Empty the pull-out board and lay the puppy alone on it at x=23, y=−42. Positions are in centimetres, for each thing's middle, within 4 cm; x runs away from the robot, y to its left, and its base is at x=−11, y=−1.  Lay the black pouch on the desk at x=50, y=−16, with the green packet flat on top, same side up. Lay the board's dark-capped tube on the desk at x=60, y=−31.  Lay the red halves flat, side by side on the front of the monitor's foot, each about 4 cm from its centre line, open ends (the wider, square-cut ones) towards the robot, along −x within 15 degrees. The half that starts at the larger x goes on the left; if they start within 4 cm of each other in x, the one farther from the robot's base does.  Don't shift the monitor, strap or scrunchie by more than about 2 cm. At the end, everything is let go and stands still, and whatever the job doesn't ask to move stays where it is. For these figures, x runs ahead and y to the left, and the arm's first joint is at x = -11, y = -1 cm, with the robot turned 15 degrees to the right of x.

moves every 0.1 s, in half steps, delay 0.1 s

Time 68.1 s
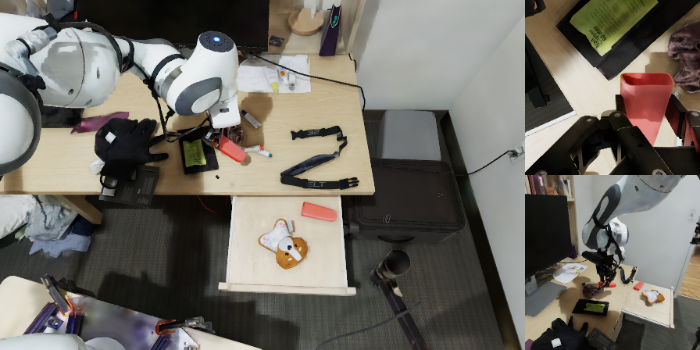C563 R469705383492600498543505590041e414574305

R485494565518444498490
R486496565517444495490
R489498564517444495490
R488502566517444494490e521512508
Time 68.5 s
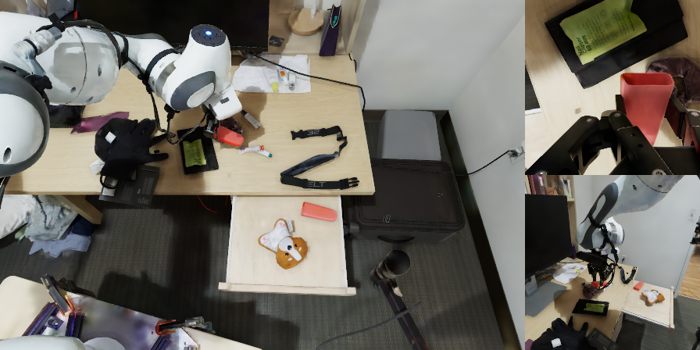C563 R466704392492600504517497599041e416575305

R488504566516444491490
R490506567516444491490
R490508567516444491490
R489510569515444488490
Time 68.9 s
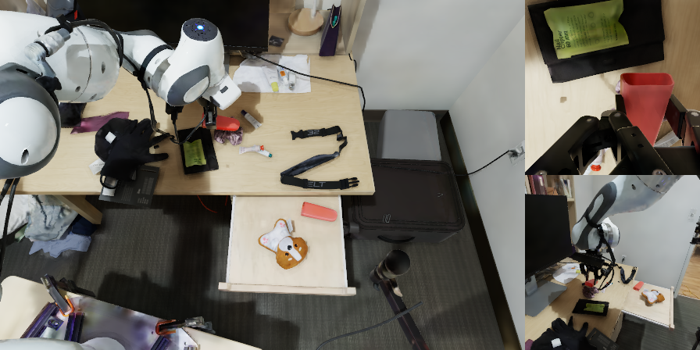C563 R462703400493599510489489599041e417576306

R491510569515444488490
R491512569516444487490
R491512571516444487490
R491512571516444487490
